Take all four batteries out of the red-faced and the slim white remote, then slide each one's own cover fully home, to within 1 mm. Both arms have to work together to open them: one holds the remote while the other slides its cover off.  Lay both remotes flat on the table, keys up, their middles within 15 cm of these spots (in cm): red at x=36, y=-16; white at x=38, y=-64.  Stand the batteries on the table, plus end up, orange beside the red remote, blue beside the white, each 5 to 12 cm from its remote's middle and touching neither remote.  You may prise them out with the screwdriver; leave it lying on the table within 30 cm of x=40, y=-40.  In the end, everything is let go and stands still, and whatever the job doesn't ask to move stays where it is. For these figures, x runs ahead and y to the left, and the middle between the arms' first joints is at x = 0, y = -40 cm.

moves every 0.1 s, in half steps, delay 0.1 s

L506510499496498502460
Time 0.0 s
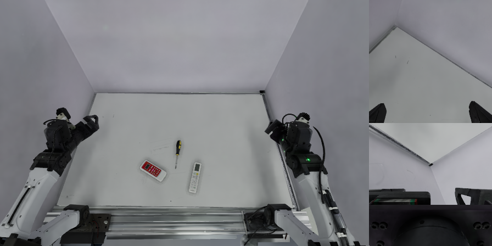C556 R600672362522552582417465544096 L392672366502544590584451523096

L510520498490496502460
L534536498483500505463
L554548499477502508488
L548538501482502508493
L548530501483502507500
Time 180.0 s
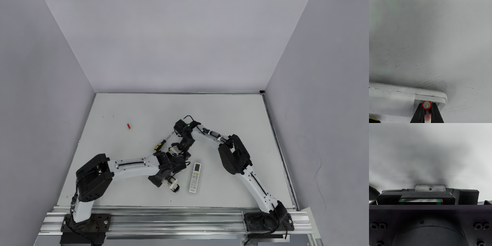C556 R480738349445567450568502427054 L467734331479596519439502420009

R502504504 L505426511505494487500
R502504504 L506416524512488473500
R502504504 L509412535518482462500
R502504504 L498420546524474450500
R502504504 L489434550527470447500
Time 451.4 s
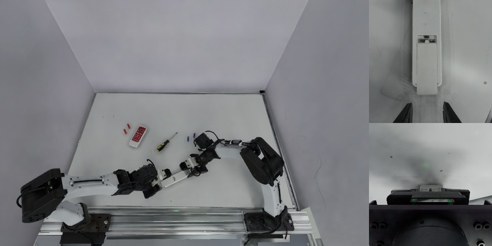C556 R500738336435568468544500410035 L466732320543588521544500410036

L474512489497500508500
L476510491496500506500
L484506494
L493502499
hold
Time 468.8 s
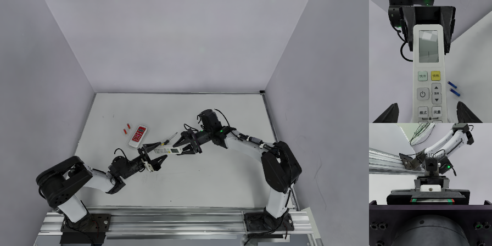C556 R489687343411518459461422549036 L472694349584495554536580452068

L512490503
L509492501
L507494497
L505496496
L505496496
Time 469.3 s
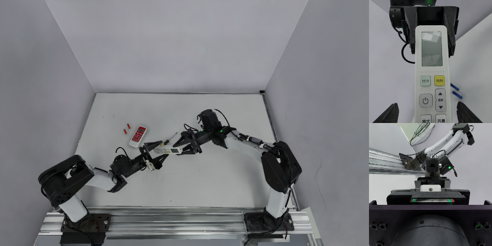C556 R489687343411518459461422549036 L474693350584494554536580453068

L505496496
L505496496
L503496497
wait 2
L500498500500500500460
L500498500500500500460
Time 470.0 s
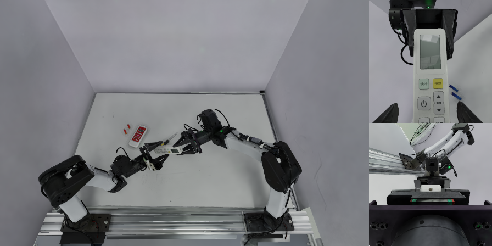C556 R489687343411518459461422549036 L474693349584494553536580452054

L500498500500500500460
L497492503502498499465
L497492503502498499466
L497492503502498499466
L497494503
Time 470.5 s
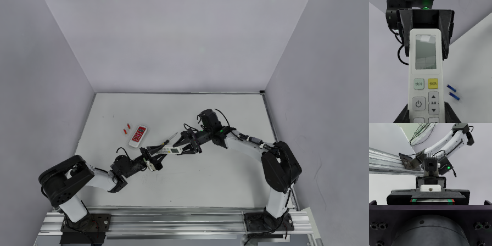C556 R489687343411518459462421549036 L474694349585495552535580451036

L499494503
L499494503
L499494503
L499494503
L499494503
L498494501
L498494501
L498494501
L499494503
L497494503
L497496503
L498496501
L500496500
L500496500
L498496501
L498496501
L500496500
L500496500
L500496500
L498496501
L500496500
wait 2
L498496501
R500502500500500500534 L498496501
R500502500500500500534 L498496501
R500502500502500499532
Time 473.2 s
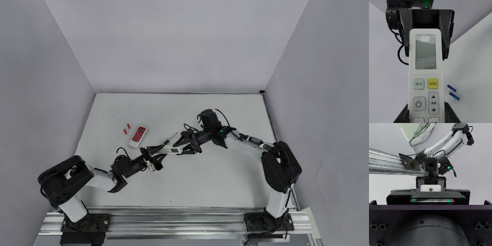C556 R489688343411519459460423551066 L474693349584494554536580452036

R499496503506500504500 L503504497
R497494503506500504500 L504514494
R497494503506500504500 L504514494
R497494503506498504500 L504514494
R501494502506498504500 L503514497
R503496501504498505500 L503514497
R518498497501496502500 L503514497
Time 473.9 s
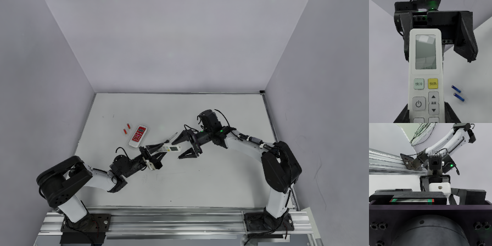C556 R489688342411519459460423550068 L474691349584493554537580453036

R534502494497492499500 L503514497
R558498504497496499500 L504520500493500503490
R578490515 L503524507489496505490
R590480531501508497500 L505536517477488508490
R593470539507516497500 L507548527467482510490
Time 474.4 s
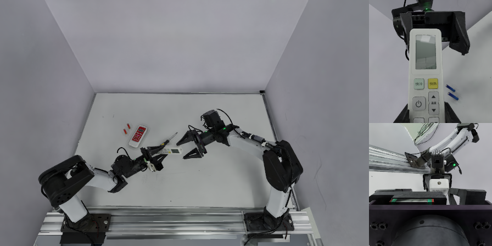C556 R498691346411522460458424550068 L475695349585496553534580451036

R564464523509510501500 L507544525469484509490
R560464518515516500500 L515556524460482513490
R562474519518522497500 L518566527452480516490
R577490522518530490500 L531572528444476517490
R583500527519536490500 L538574527441474519490
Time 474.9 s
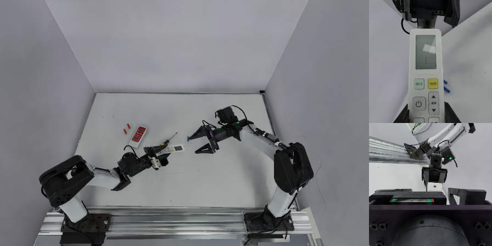C556 R511689350408527473462423551068 L479700353581511558534572439036

R578510525519536488500 L540578527439474520490
R569518518519534488500 L539584525435474521490
R565522514516534487500 L535588522435474521490
R565524514514534487500 L534586518436474523490
R566524513513534486500 L534582514436474523490
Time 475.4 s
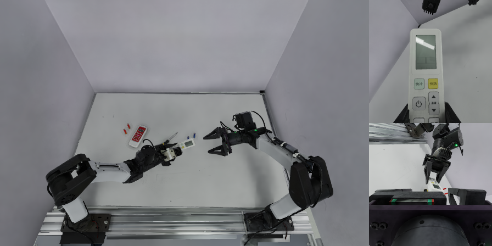C556 R525694351407538495465421551068 L490708359573534559537553424036

R567524515514534487500 L531580513436474523490
R569524514513534486500 L530580509436472523490
R573524512513534486500 L527580506437472525490
R575522514513534486500 L525580502436474527490
R575522514514534487500 L523578499436474527490
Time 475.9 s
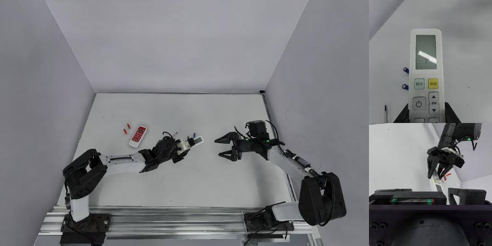C556 R537699352412545514468421553068 L500715363564555553543532416036

R572522511514534487500 L523574499436474527490
R569522508512532488500 L524572496437476527490
R560520507511528491500 L527566497442478522490
R553518508509524492500 L529560496446480521490
R538514508508520494500 L529552501456484514490
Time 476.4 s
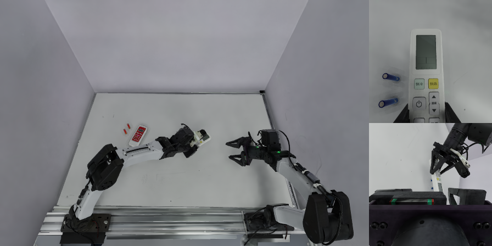C556 R551705351421551534472421554068 L512723370552575541553510416036

R527508508508514494500 L528544505466488508490
R517500510507510497500 L517542504478492505490
R511496511506506499500 L510538504486494504490
R508496509504504500500 L503538501493496503490
R506496508 L499538498494498502490
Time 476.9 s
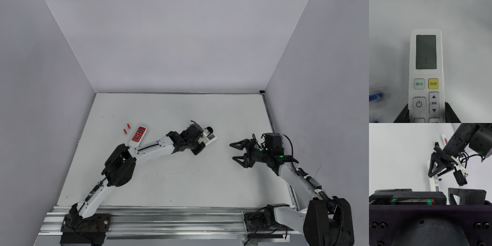C556 R554706351424553539473421554068 L519729373551579536556502417036

R505496507 L494538496494498502490
R505496507 L494538496494498502490
R503496507 L491544493493498505490
R502498506 L487554490492498508490
L484556487492498508490
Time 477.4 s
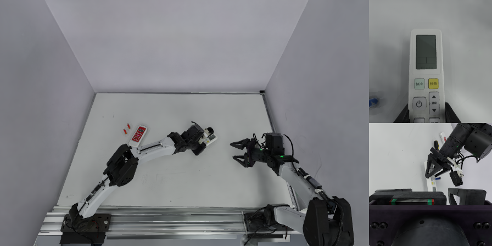C556 R555706352425552540473420553068 L520731374552578536556501417036

L482554488492498508490
L485546489492498508490
L488538492493498505490
L488532492493498505522
L487526490493498505522
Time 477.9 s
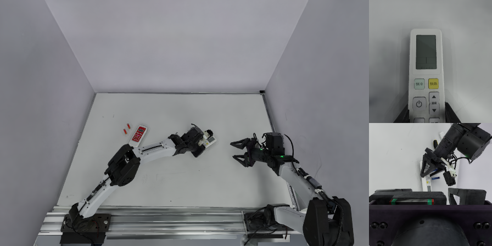C556 R555706352425552541473419553068 L520735373551579535556501417036

L484520487493498505521
L478516483494498507500
L466502476492498508500
L457482471492498508500
L454450469495496504500
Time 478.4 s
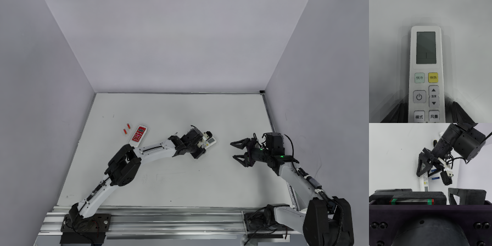C556 R555706352425552541473419553068 L518738372549580534556501417056

L454434469
L460428472
L467442479
L467456479
L465472480493498505500
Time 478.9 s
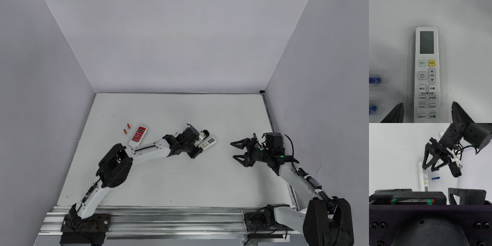C556 R555706352425552541473419553068 L514728369551578536556501417056

L462478477492498508500
L465474478494498507500
L468468477495498504500
L470472480495498504500
L470474480495498504500
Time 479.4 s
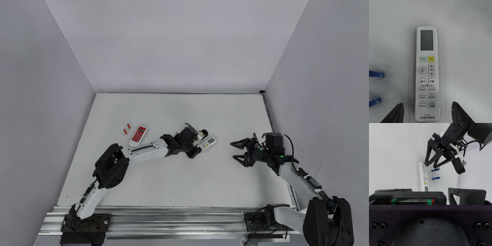C556 R555706352425552541473420553068 L512726368551579535556501417056

L470474480495498504500
L470480480494498507500
L472480481493498505500
L476482484493498505500
L478486483493498505500
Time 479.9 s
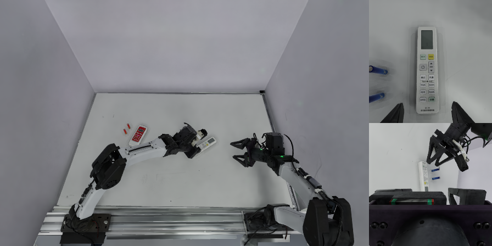C556 R555706352425552541473420553068 L511724367551579535556501417056

L478486483495498504500
L478486485495498504500
L481486486495498504500
L488490492
L491502495
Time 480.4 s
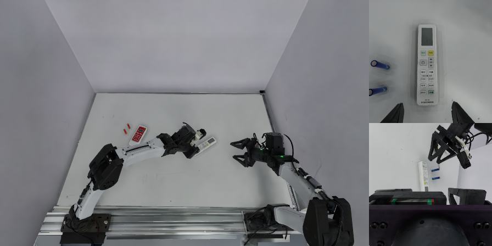C556 R555706352425552541473420553068 L509721365550580534556500417056

L494510496
L497510499
L500508500
L501506502
L503506501
